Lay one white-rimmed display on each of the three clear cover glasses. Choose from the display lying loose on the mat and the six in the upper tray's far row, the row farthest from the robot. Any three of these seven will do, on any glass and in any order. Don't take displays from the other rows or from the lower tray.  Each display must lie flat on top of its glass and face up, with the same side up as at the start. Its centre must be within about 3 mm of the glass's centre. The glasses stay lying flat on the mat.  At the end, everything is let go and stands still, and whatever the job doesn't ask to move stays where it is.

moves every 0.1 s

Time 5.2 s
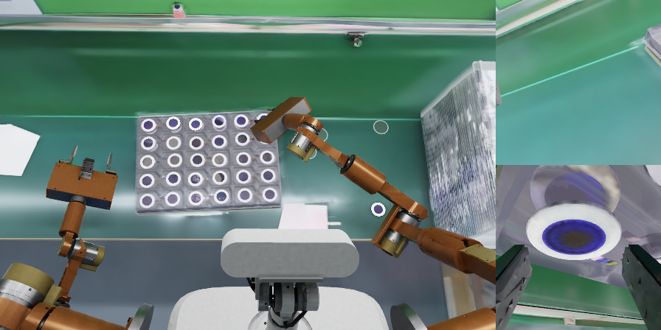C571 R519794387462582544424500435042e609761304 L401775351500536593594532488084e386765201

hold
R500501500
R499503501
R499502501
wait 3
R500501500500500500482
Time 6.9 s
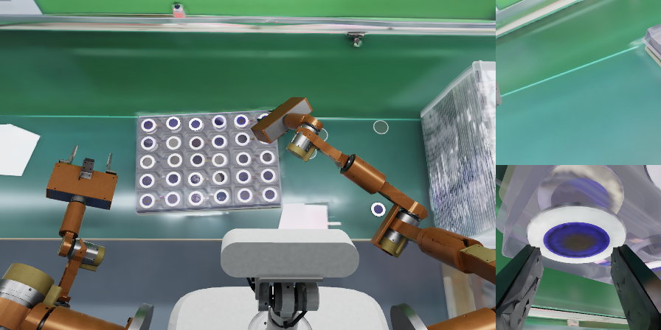C571 R521792387465582545421500438031e609762302 L401775351500536593594532488084e386765201

R524479485500517500500
R536488476500521500490
R544498470500523500490
R546508468500523500504e513520465
R545513469500523500500e514517466
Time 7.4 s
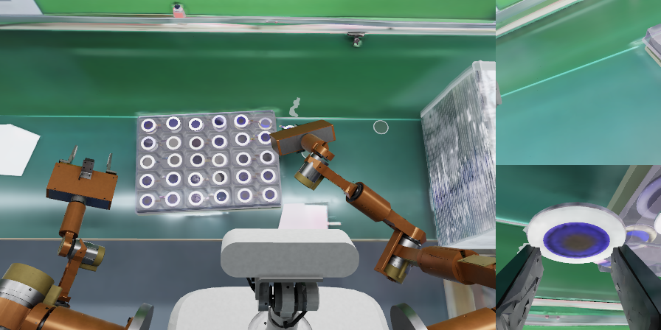C571 R541789373485582556403499475031e610770288 L401775351500536593594532488084e386765201

R539518474500519499490
R532520479500515500490
R519517487499508500504
R509513493
R503506498500500500490e511500502
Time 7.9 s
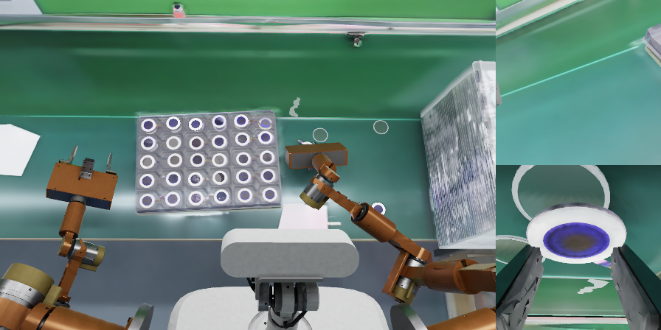C571 R553797365496582557400500492031e615775277 L401775351500536593594532488084e386765201

Re508499504
R500500500500499500504
hold
R500500500500500500490
hold
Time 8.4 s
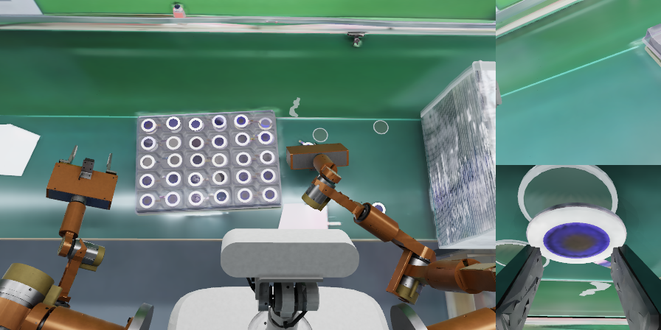C571 R553797365496582557400500492031e617774277 L401775351500536593594532488084e386765201

R500500500500500500504
R501503500
R501507500500500500490
R502508499
R503509497500500500504
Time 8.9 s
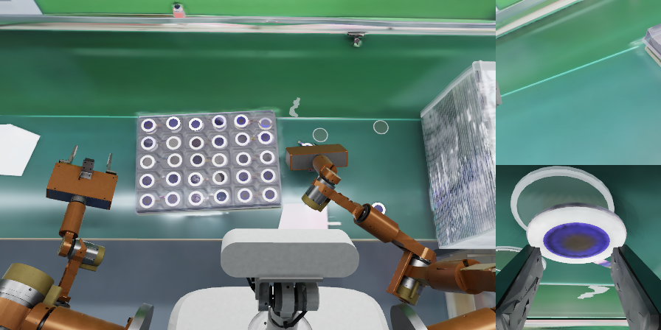C571 R553799365495582557400500492031e617775277 L401775351500536593594532488084e386765201

R502505498
R501501500500500500490e504499502
hold
R501501500500500500504
hold
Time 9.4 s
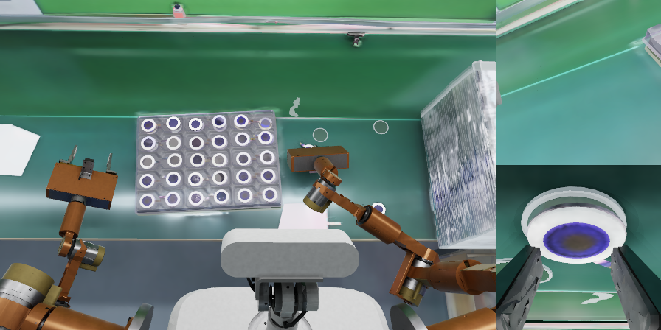C571 R554800365496582557400500492031e619775276 L401775351500536593594532488084e386765201

R500500500500500500490
hold
R500500500500500500514
R500500500500500500511
R498494500
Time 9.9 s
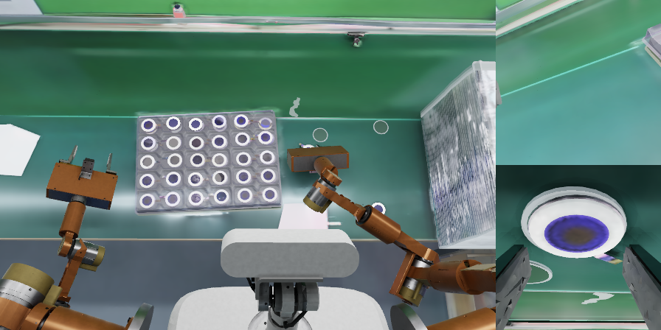C571 R554800365496582557400500492043e619775277 L401775351500536593594532488084e386765201

R497489501500499500500
R484481504500492500500
R472474507500486500500
R459474512501484500500
R451477515501483500500
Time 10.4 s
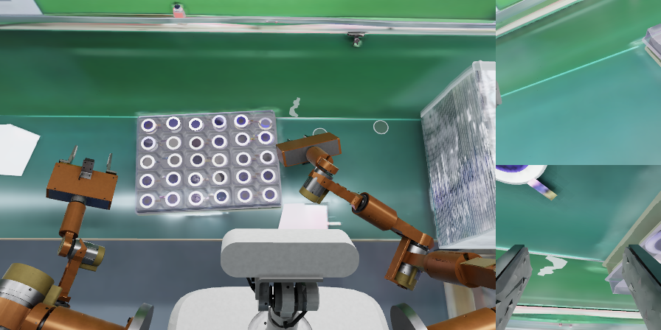C571 R541790368485582555404501472042e614770287 L401775351500536593594532488084e386765201

R446482515500482501500
R445485517500481501500
R444490518500481500500e482476537
R445494519500482500500
R454500519500485500500
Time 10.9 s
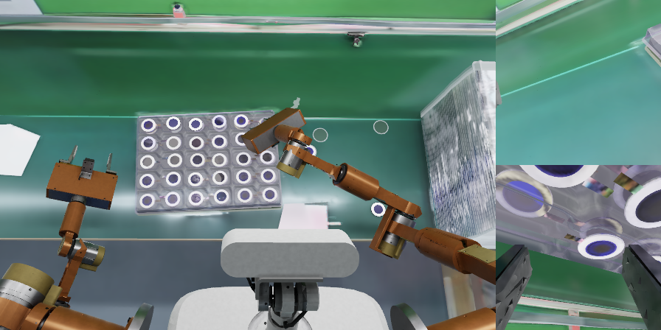C571 R515786376468582547417500444042e605760304 L401775351500536593594532488084e386765201

R461505518500488500500
R477508513500494500500
R491509509
R497507506e505495508
R499505503e507494509
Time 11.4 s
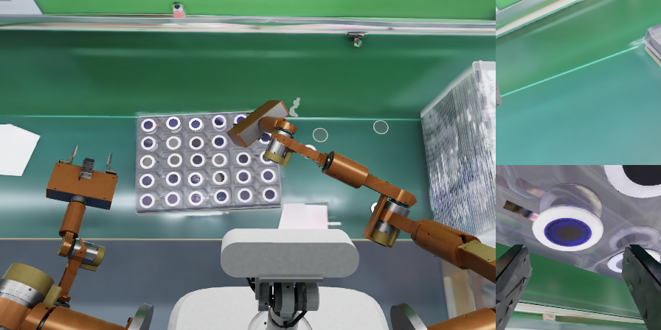C571 R503790382463582543424500435042e600754310 L401775351500536593594532488084e386765201

R500502502
hold
hold
hold
R498504504
R496509507
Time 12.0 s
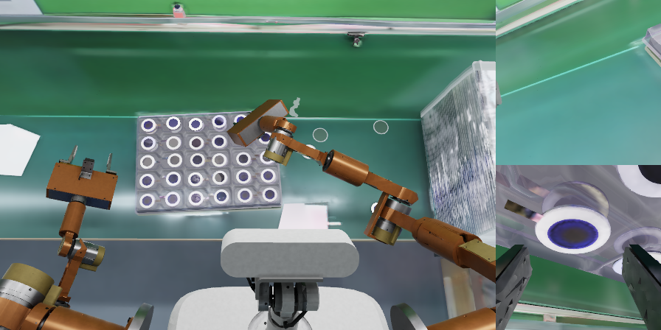C571 R503791384463582543424500435042e601754311 L401775351500536593594532488084e386765201

R497509507
R497507506
R498506504
R499505503e504495507
R499503501e505496507
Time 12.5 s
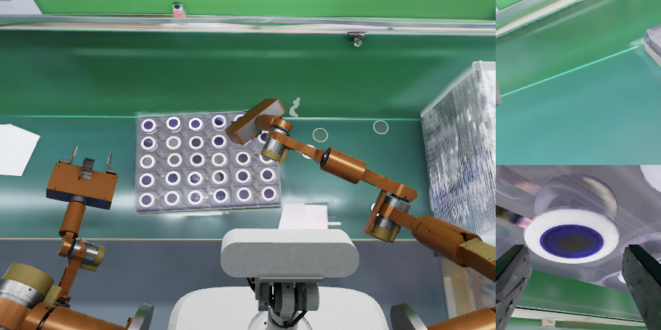C571 R501794386463582543424500435042e600752313 L401775351500536593594532488084e386765201

hold
hold
hold
hold
R500500500500500500482
R500500500500500500482
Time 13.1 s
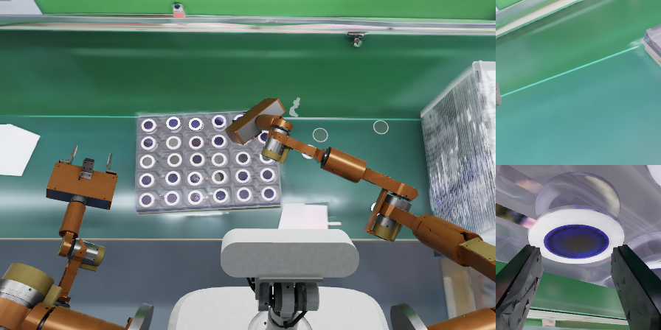C571 R501794386463582543424500435031e600752313 L401775351500536593594532488084e386765201

R500500500500500500493
R500500500500500500493
R500500500500500500493
R500499500500500500504
R500500500500500500490
R502494500500501500490
R504488500500502500504
R521485498501513500500
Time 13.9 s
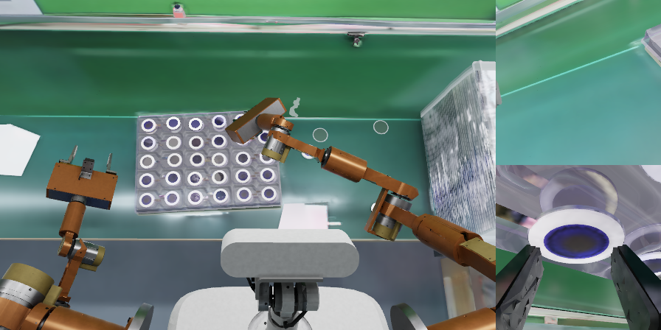C571 R503791386465582545421500439031e601752313 L401775351500536593594532488084e386765201

R538484495500523500490
R552492492500527500490
R560498492500529500504
R563504491500530500500
R563506491500530500490
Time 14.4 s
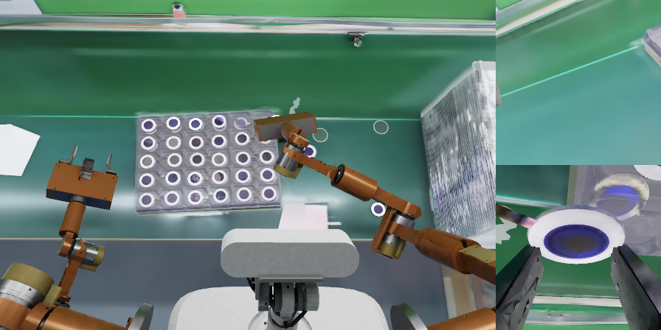C571 R529787383489582557402500482031e605761303 L401775351500536593594532488084e386765201

R563509491500530499490
R562511491500531500504
R553514492500525500500
R544516492499519500490e512507490
R526514495499510500490e513503496
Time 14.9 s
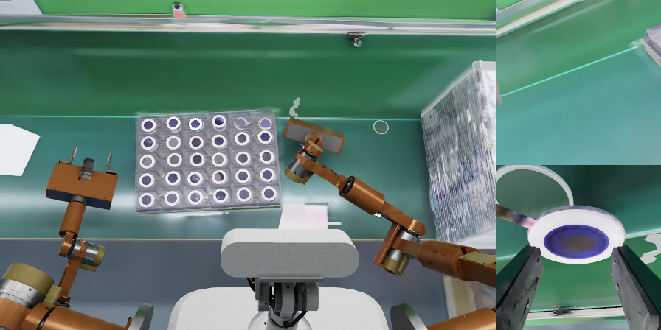C571 R560794379518582554405500532031e609767294 L401775351500536593594532488084e386765201

R512512499500503499504
R504507500
R501502499500500500490
hold
R500500500500500500504
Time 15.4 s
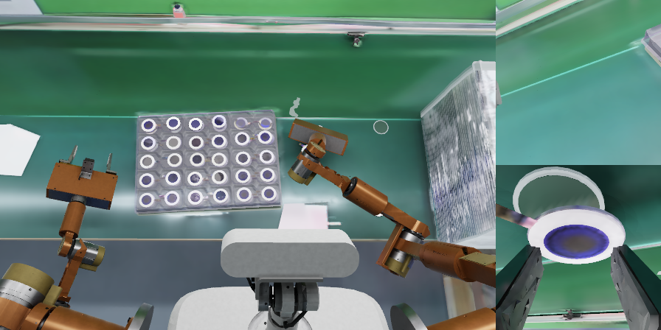C571 R563797379520582554406500534031e612768293 L401775351500536593594532488084e386765201

R503505500
R506511499500500500490
R506511498
R505509499500500500504
R503505500
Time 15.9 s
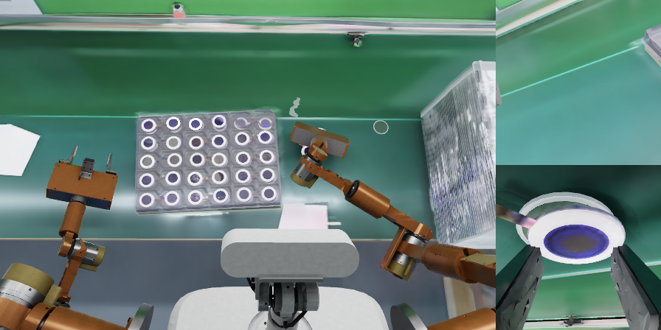C571 R564800378519582554406500533031e614769291 L401775351500536593594532488084e386765201

R501502500500500500490
hold
R500500500500500500504
R502500500
R503500500500500500490
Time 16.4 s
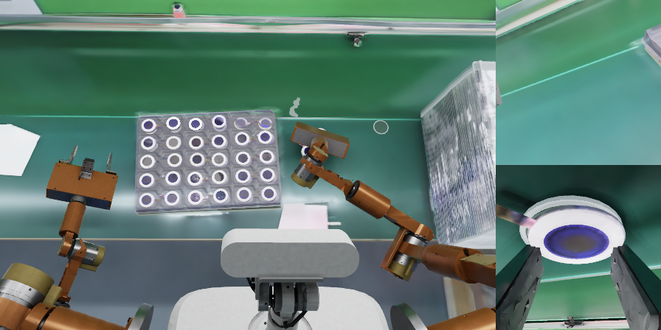C571 R564801378519582554406500533031e614769291 L401775351500536593594532488084e386765201

hold
R501500500500500500504
hold
R500500500500500500490
hold
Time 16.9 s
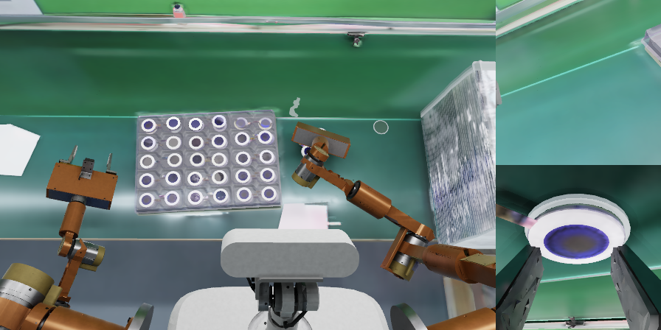C571 R565801378519582554406500533031e615769291 L401775351500536593594532488084e386765201

R500500500500500500514
R500500500500500500511
R497494500500499500500
R494488500
R476481500500490500500
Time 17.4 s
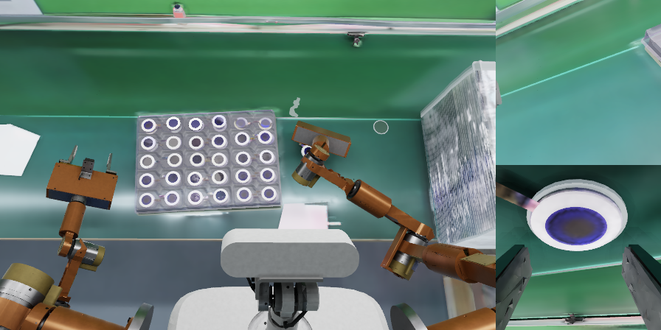C571 R563798378518582555405501530042e614768292 L401775351500536593594532488084e386765201

R460476500500481500500
R446477501500477500500
R437480501500476500500
R432484501500475501500
R432486501500475501500
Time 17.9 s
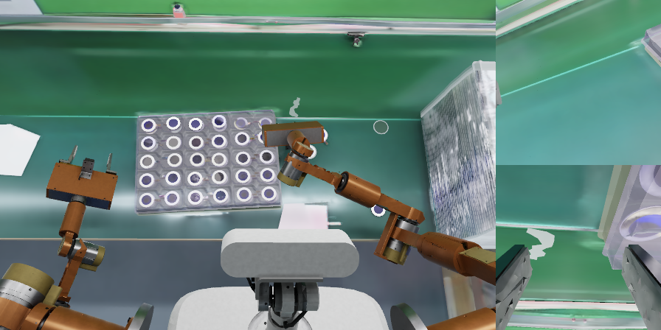C571 R532788378493582556401501487042e606762302 L401775351500536593594532488084e386765201

R432489502500475500500
R432490502501475500500
R432493503500475501500
R431496504500476501500
R441500507500480500500
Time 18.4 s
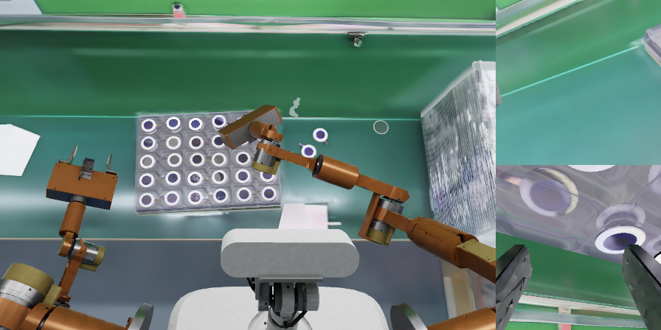C571 R500786380470582548415500447042e595752312 L401775351500536593594532488084e386765201

R450504507500484500500e477473519
R472507508500492500500e488482513
R490509509
R497508506
R499505504
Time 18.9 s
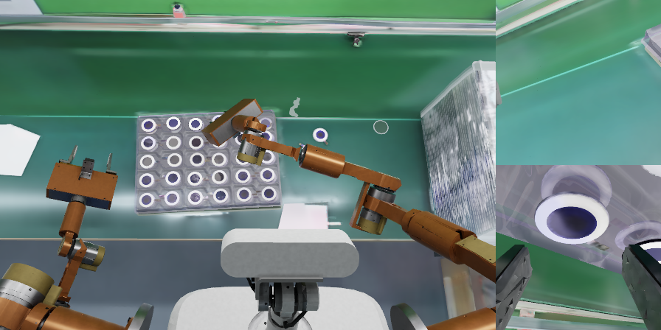C571 R486789383464582544424501435042e588744317 L401775351500536593594532488084e386765201

R499502502
hold
Re503498503
Re503498503
hold
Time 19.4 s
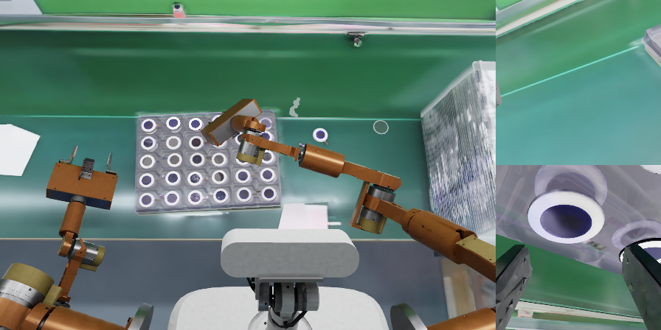C571 R485790383463582543424500435042e588744317 L401775351500536593594532488084e386765201

hold
R501506501
R502510503
R501510504
R499508505
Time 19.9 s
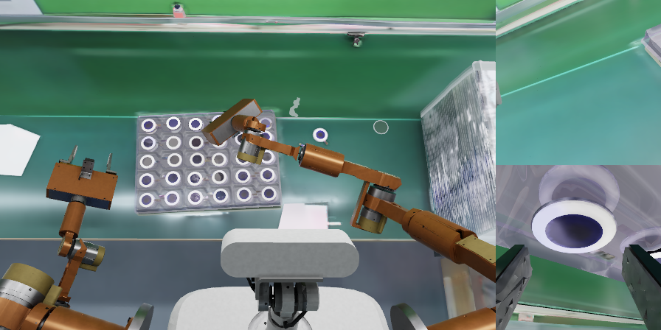C571 R485793385463582544424500435042e588744317 L401775351500536593594532488084e386765201

R498506504
R499505503
R500503501
hold
hold
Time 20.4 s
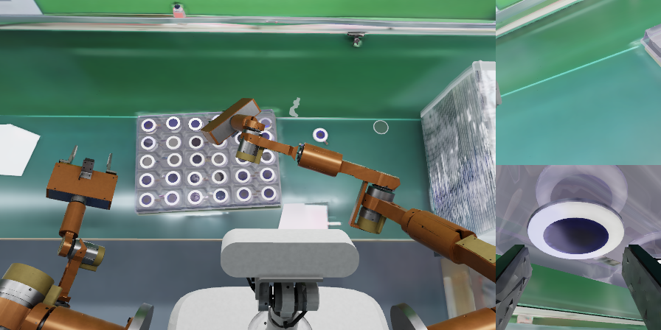C571 R484794386463582544424500435042e587743317 L401775351500536593594532488084e386765201

hold
R501502499
R501504499
R501504499
hold
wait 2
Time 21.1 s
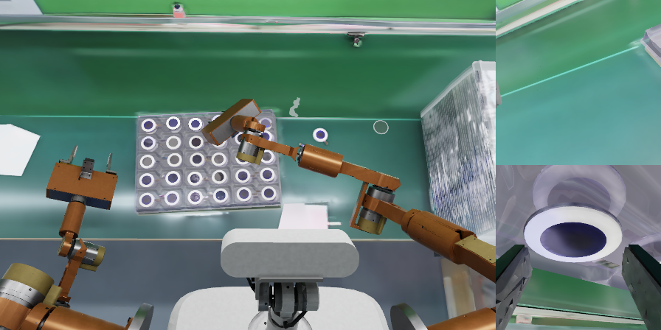C571 R484794386462581544424500435042e588744317 L401775351500536593594532488084e386765201

R500500500500500500482
R500500500500500500482
R501500500500500500493
R500500500500500500493
R500500500500500500493
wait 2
R502494500
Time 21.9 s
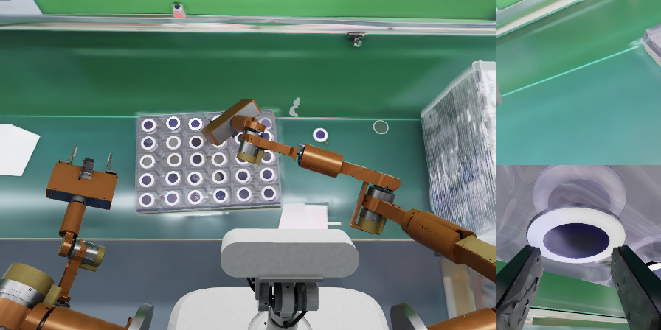C571 R484794386462581544424500435031e588744317 L401775351500536593594532488084e386765201

R503488500500502500490
R519481501500512500490
R533475500500521500504
R549479500501526500500
R558484500501528500490
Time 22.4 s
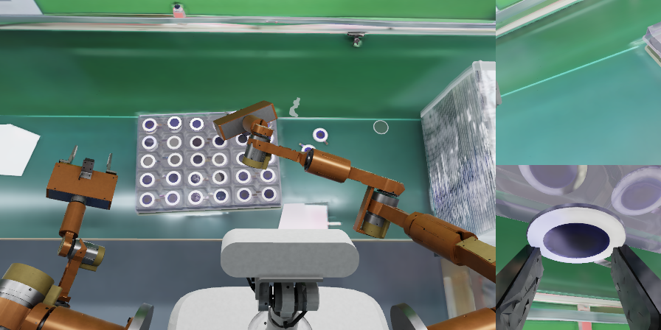C571 R498785385476582552409500458031e591747315 L401775351500536593594532488084e386765201

R563490500500529500490
R563492499500529500504e516511494
R563496499500529500500e515509495
R564497500500529500490
R564500499500529500490
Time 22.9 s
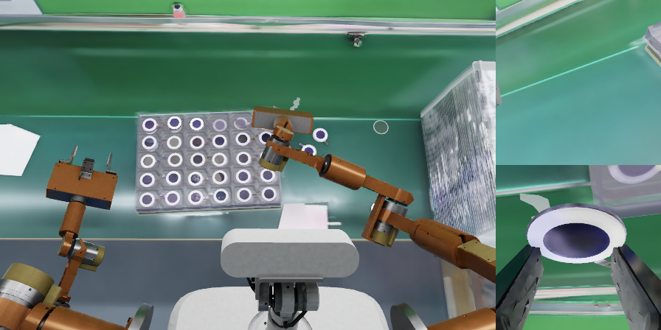C571 R536782385510582557402500518031e599754310 L401775351500536593594532488084e386765201

R563501499500529500504
R563503498500528500500
R563503499500528500490
R564505499500529500490
R563506498500529500504
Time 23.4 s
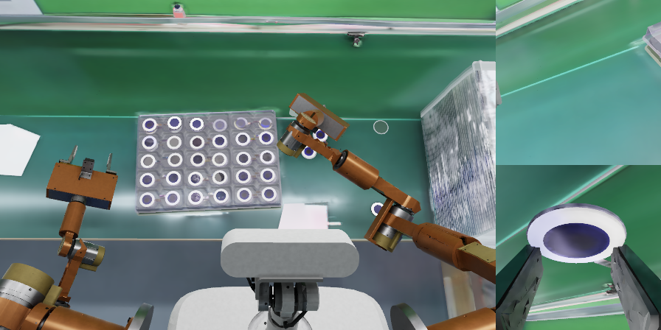C571 R570783385537582544425499566031e604758307 L401775351500536593594532488084e386765201

R563508498500529500500
R562510499500529500490
R562513498500529500490
R561514498500529500504
R551517499500524500500
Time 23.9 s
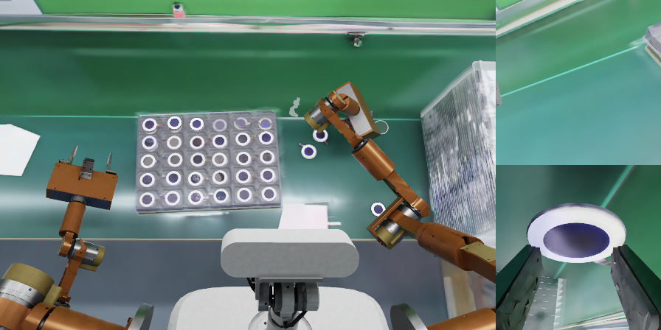C571 R600790384553582520465499594031e609759306 L401775351500536593594532488084e386765201

R542520499500519500490
R525517500500510500490
R510513500500503500504
R503506500
R500501500500500500490
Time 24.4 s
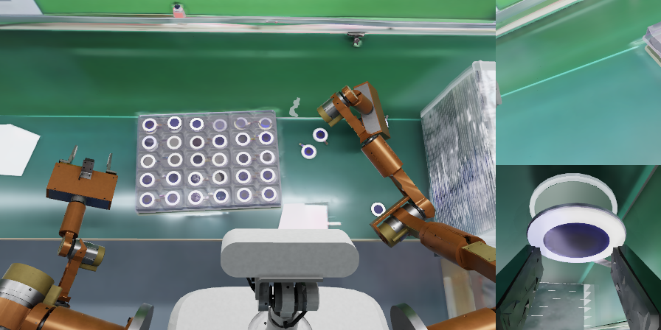C571 R613797384557582510483500599031e612759306 L401775351500536593594532488084e386765201

hold
R500500501500500500504
R501505500
R502511499500500500490
R504511499
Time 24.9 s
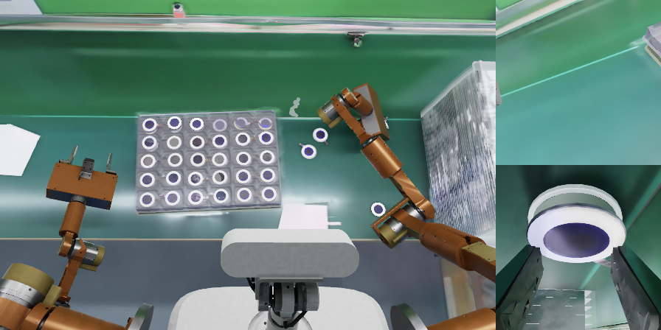C571 R613799383557582510483500598031e612760305 L401775351500536593594532488084e386765201

R504509500500500500504
R502505500
R501502500500500500490
hold
R500500500500500500504
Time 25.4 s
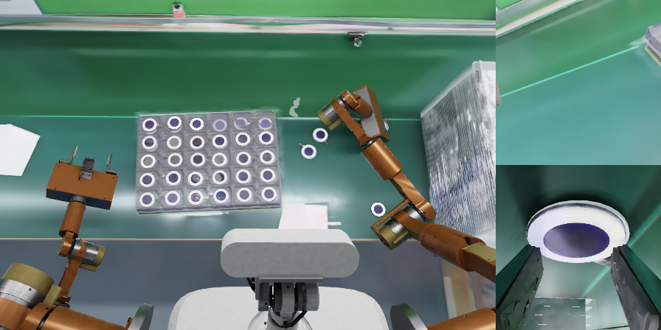C571 R613801383557582510482500598031e613760304 L401775351500536593594532488084e386765201

hold
R501496501500500500490
R503492501
R514491503500500500504
R524491504
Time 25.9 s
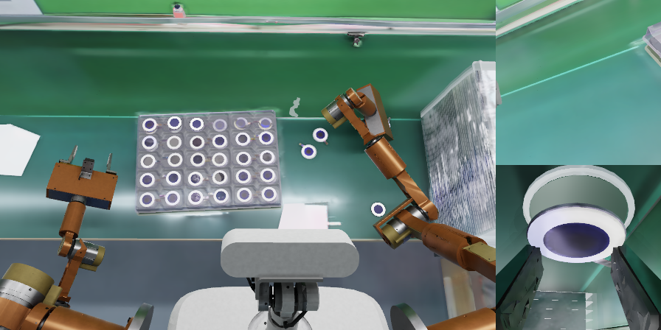C571 R616800384556582510482500598031e615760305 L401775351500536593594532488084e386765201

R520495503500500500490
R513499502
R506500501500500500504
hold
R500500500500500500490
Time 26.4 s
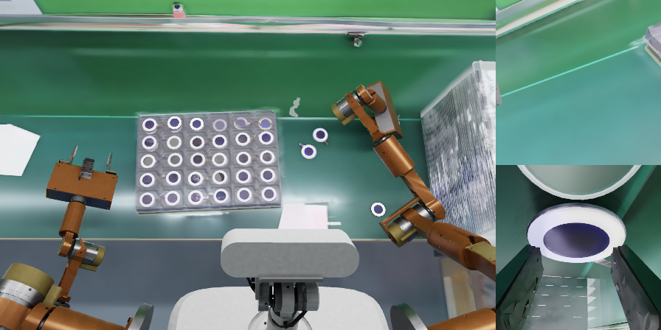C571 R622798385557582510482500598031e619760305 L401775351500536593594532488084e386765201

hold
R489501499500500500504
R478502497
R477503497500500500490
R481503498
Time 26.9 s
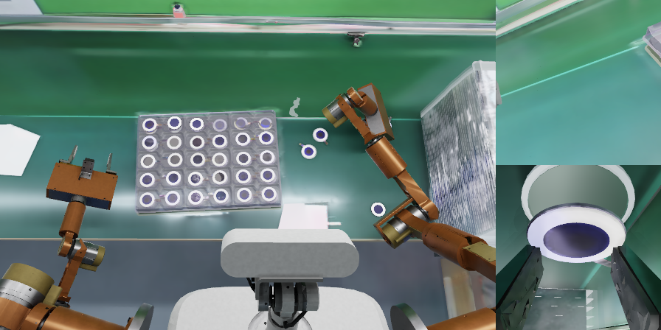C571 R616799384557582510483500598031e615760305 L401775351500536593594532488084e386765201

R491506498500500500504
R500508499
R503505500500500500490
hold
R500500500500500500504
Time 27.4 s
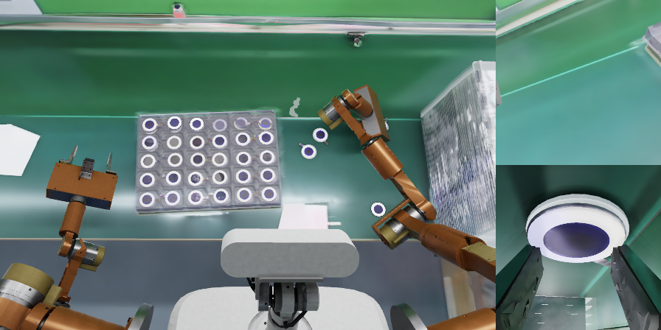C571 R614801383557582510482500598031e613760305 L401775351500536593594532488084e386765201

hold
R501500500500500500490
R503500501
R502501501500500500504
hold
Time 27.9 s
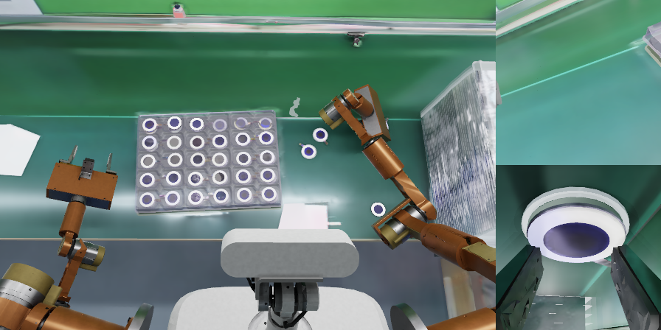C571 R614801384557582510482500598031e613760305 L401775351500536593594532488084e386765201

R500500500500500500490
hold
R500499500500500500514
R500499500500500500511
R500495500
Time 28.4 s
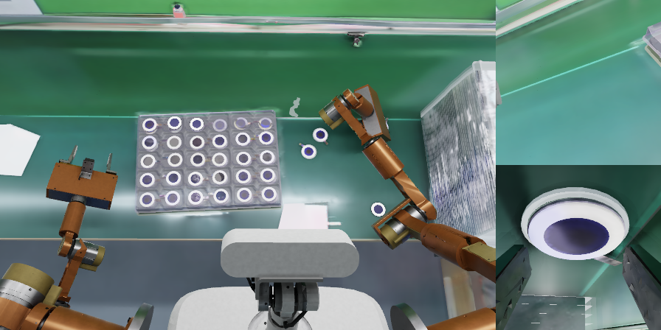C571 R614801384557582510482500598043e613760305 L401775351500536593594532488084e386765201

R499489499
R492476498500500502540
R486466498499500504540
R477467498500500505522
R471473496500500505500
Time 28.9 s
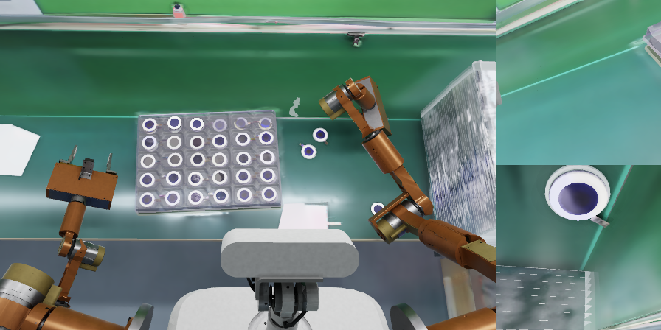C571 R609788382553585509483500599083e610757308 L401775351500536593594532488084e386765201

R477483496499500504500
R485490498
R493496499
hold
hold
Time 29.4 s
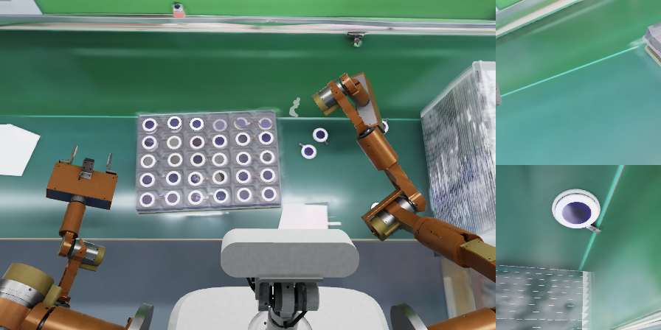C571 R603784382550586509483500599083e606756309 L401775351500536593594532488084e386765201

hold
hold
hold
hold
hold
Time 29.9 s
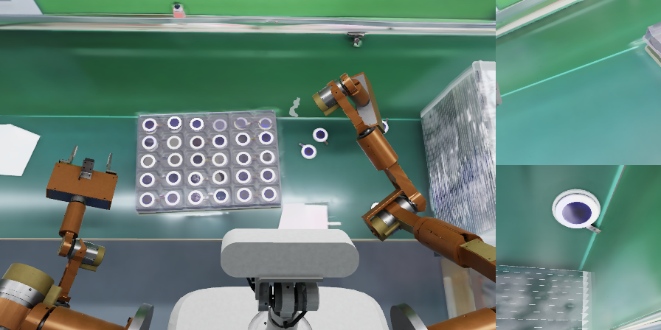C571 R603784382550586509483500599083e606756309 L401775351500536593594532488084e386765201

hold
hold
hold
hold
hold
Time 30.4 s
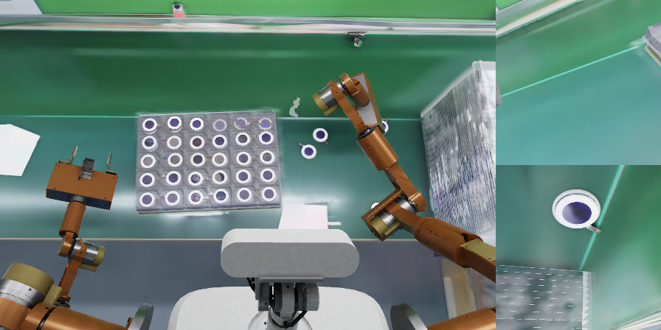C571 R603784382550586509483500599083e606756309 L401775351500536593594532488084e386765201

done
